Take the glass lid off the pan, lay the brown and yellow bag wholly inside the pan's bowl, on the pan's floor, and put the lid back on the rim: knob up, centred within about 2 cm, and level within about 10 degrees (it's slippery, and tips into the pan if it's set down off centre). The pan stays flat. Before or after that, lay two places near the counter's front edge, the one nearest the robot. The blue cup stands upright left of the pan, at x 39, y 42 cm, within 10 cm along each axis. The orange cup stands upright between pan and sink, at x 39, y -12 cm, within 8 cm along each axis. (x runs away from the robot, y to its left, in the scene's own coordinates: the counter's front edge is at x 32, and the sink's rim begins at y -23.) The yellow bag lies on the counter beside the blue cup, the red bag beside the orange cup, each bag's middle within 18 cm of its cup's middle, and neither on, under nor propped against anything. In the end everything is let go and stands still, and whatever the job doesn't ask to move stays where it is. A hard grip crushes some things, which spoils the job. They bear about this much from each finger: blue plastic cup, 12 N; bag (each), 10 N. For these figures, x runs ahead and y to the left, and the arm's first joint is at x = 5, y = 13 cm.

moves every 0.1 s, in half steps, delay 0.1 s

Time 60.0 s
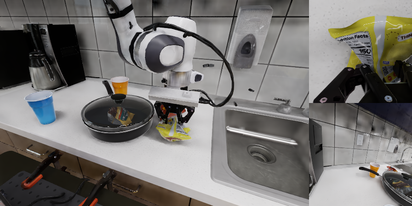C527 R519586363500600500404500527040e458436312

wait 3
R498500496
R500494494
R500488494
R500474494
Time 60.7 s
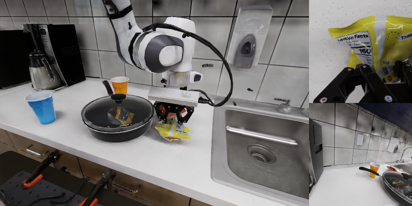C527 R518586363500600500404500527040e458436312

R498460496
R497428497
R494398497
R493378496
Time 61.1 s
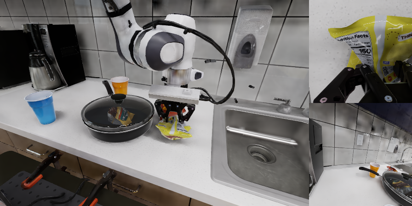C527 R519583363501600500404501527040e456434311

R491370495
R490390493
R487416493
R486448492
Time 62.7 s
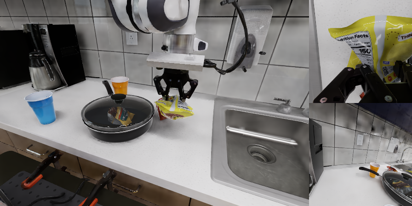C527 R518563363500600500404500528040e448426298

R504504501
R504504501
R504502501
R504502501
R504502501
R503502503
R500488503
R497474506
R471444516
R443414528501504501500
R398408549501506501500
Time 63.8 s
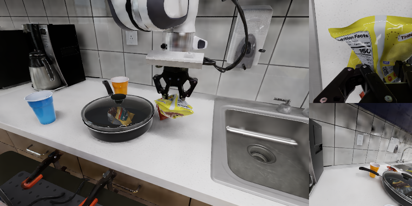C527 R517560364500600499404500528040e446426297

R363412562501510501500
R337438569501512501500
R326462566500514500500
R324482562500516500500
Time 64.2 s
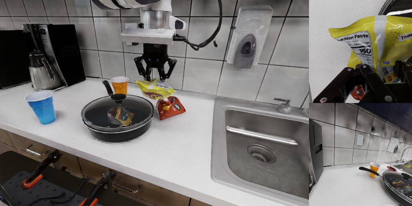C527 R499549374500600500405500532040e439423291

R327492562500518500500
R330496562500520500500
R334496563500522500500
R334496566500522500500
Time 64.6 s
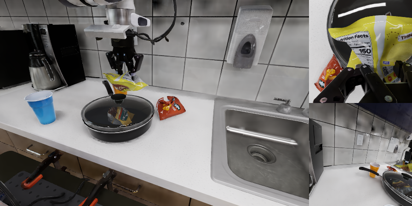C527 R473548385500600500409500540040e433422290

R336496570501522501500
R337496574501520501500
R339500581500520503500
R341516585499518501500
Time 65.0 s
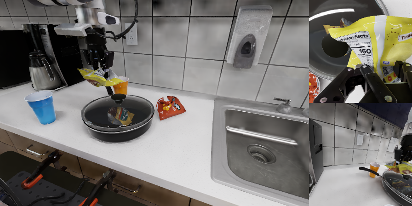C527 R447547395501600501413500549040e429422292

R341532588497516503500
R359568581497514503500
R376598575497510503500
R419634558497508503500
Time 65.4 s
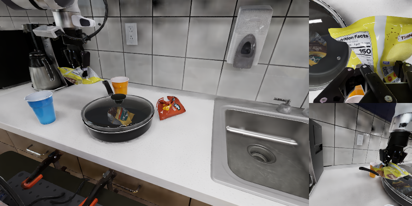C527 R424551405501600501417500556040e428425302

R453658546
R479652533
R492636526
R498602523
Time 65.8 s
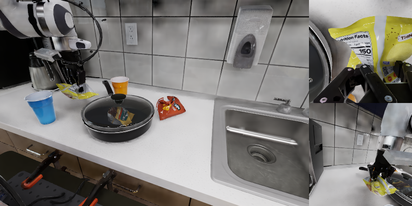C527 R416571409500600500418501558040e428432317

R496574521
R495548520
R493532519
R493520516
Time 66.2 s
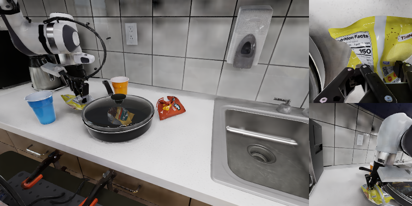C527 R416583410500600499418501558040e429437326

R495516514
R496510513
R496508513
R496506510503500500535
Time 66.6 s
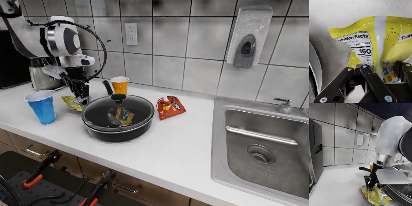C527 R416585410500600499418500558040e429439327

R496504510503500500535
R496504510501500501532
R495506509501500501522
R496506507501500501513
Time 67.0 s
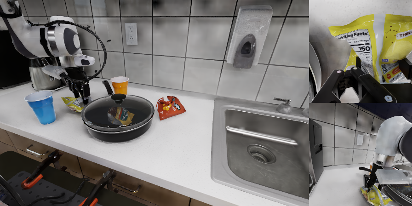C527 R416585411500600500418500558068e429439328

R497506506
R497504503
hold
hold
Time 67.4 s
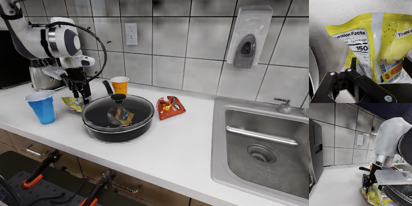C527 R416586411500600500418500558076e429439328

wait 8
R501486499
R501472499
R503436500
R507402498
R525362499
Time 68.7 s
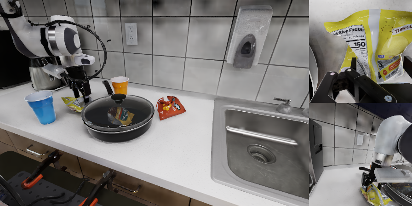C527 R416583413500600501419499558076e429438326

R544334500499498504500
R584342508503496508460
R618360516505496513460
R648408522506496514460
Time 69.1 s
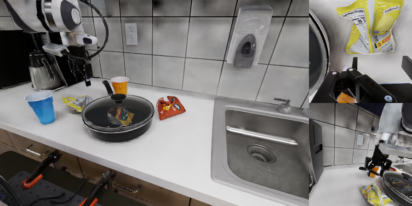C527 R423562416498600503419497559067e430431317

R663448529506496517470
R666488535506496517480
R664514540506494517490
R640530542505494515500
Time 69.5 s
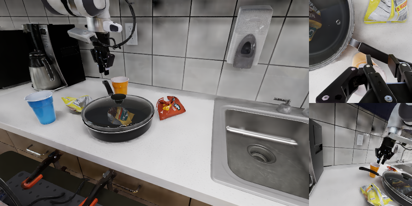C527 R447552421492599509420488559032e436430312

R620540543503494514500
R581536536500494511500
R554528530500494508500
R526516522499494507500
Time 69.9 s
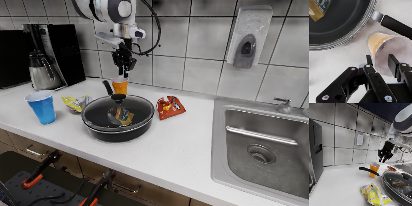C527 R466556425488599511421484559032e443434318

R509506514500494506500
R502500507500494506500
R500498500499496504500
R499498499499496504500
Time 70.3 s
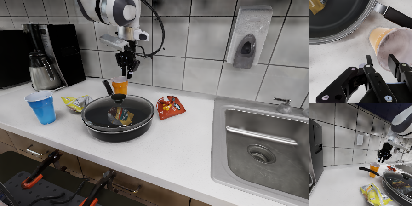C527 R468558428487598512420483558032e445436321

R500498497499496504500
hold
hold
hold
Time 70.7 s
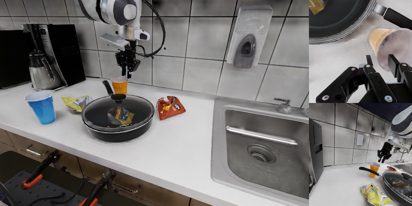C527 R468557427486598511420482557032e445436320

hold
R497502503
hold
hold
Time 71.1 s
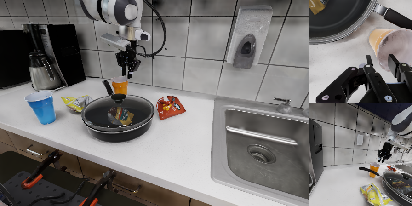C527 R468558427485598511420482557032e445436321

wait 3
R497518500
R493534502
R489568506
R483596512
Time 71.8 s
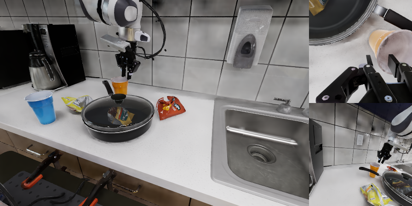C527 R468560427484598510420482557032e446437322

R483598514
R485590513
R489564512
R493542513
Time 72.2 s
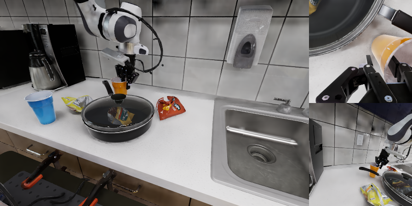C527 R465573428484598509420481557032e448442327

R496522513
R497510511
R497504511
R497502509
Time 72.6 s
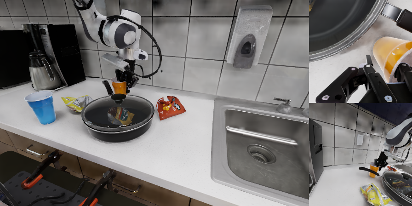C527 R465577428484598509420481557032e449444330

R497502509
R497502509
R499502507503500497470
R497502506503500497470
R500502503501500499474
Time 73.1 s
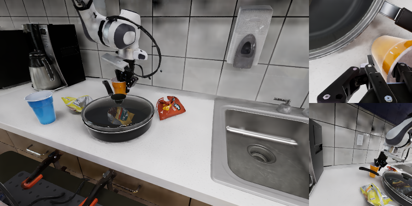C527 R464577429484598510420481557023e449445330

R503502500499502499484
R504502496499502499494
R503500497
hold
